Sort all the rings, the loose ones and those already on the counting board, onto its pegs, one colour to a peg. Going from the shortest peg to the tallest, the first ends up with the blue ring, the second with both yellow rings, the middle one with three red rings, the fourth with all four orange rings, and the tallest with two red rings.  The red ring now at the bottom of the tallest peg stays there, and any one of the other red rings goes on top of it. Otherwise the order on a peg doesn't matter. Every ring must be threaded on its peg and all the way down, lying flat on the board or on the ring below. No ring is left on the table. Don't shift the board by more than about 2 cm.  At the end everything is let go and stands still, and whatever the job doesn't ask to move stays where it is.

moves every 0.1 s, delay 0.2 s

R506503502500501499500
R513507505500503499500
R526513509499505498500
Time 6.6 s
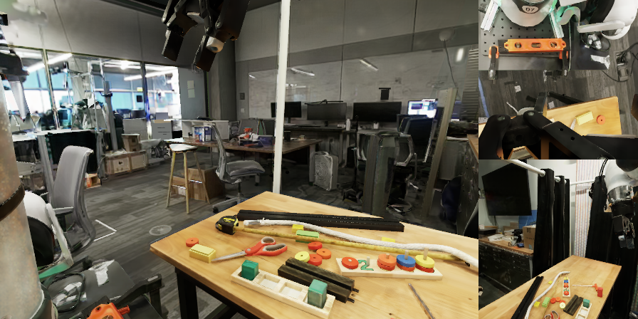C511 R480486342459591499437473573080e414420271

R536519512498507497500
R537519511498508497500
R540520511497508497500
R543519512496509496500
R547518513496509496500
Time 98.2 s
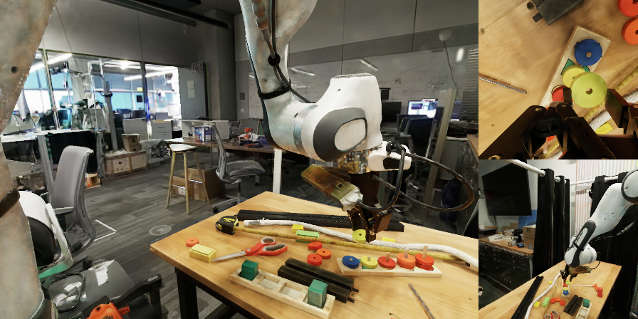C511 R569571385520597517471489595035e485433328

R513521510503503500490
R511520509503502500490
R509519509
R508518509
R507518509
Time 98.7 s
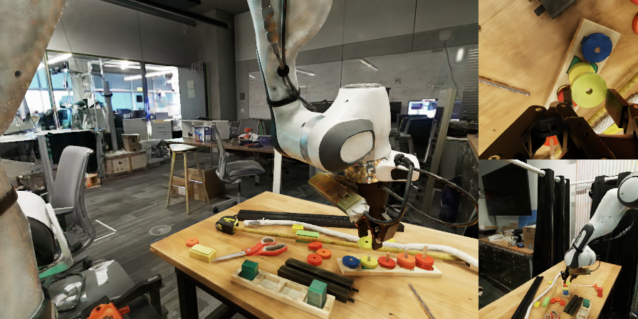C511 R571576385520596519473487595035e489437329

R507518509
R507515509
R507512509
R507510508
R506508508
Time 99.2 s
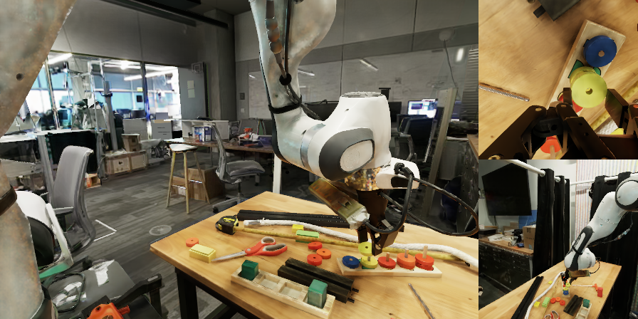C511 R572579385520596519473487595035e491439329

R505508507
R504506504
R502504502
hold
hold
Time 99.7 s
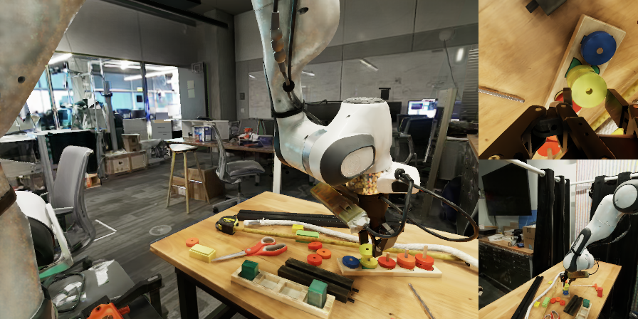C511 R573581387520596520473485595035e493441330

R499498500
R499498500
R499498499
R499498499
R498498499
R498498499
R498498499
R498498499
R500499500
R501501501
R502502501
R502503501
R502504502
R503505502
R503505502
R503505502
R503505502
R503505502
R503505502
R502505502
R502504501
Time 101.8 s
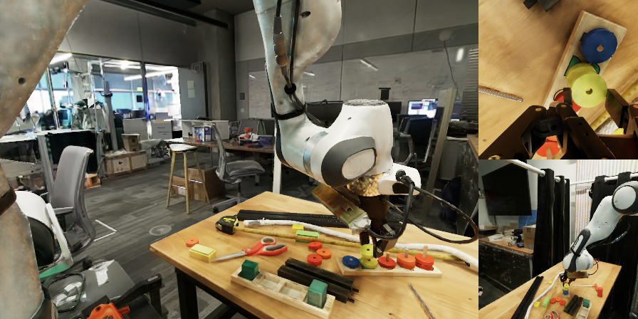C511 R574582388520596521473485595035e494442330

R501503501
hold
R500501500
R500501500
hold
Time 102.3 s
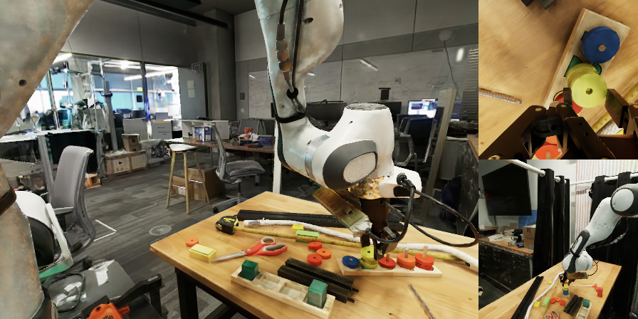C511 R575583388520596521474485595035e495443331

R500501500
R500501500
R500502500
hold
R500502500
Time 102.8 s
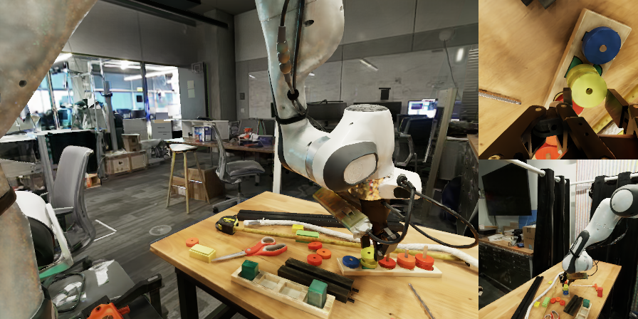C511 R575584388520596521474485595035e495444331

hold
hold
hold
hold
hold
